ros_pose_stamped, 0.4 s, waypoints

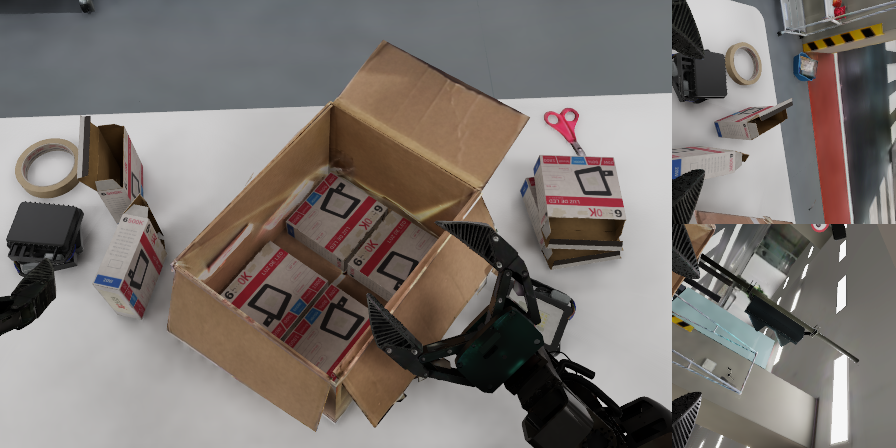R 425 -101 283, 67 66 33, 45 -72 52, 94. L 519 296 204, 82 -24 -53, -29 -96 -3, 94. Camera 156 -13 838, 48 -7 -88, -14 -99 0
right_pose: {position: {x: 0.4251, y: -0.1008, z: 0.2834}, orientation: {x: -0.448, y: -0.364, z: -0.813, w: 0.078}}
right_gripper: {position: 0.0944}
left_pose: {position: {x: 0.5189, y: 0.2958, z: 0.2039}, orientation: {x: 0.863, y: -0.135, z: 0.482, w: 0.061}}
left_gripper: {position: 0.0944}

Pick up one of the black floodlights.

right_pose: {position: {x: 0.4212, y: -0.0653, z: 0.2963}, orientation: {x: -0.381, y: -0.428, z: -0.815, w: 0.084}}
left_pose: {position: {x: 0.5315, y: 0.3055, z: 0.1888}, orientation: {x: 0.897, y: -0.167, z: 0.403, w: 0.072}}
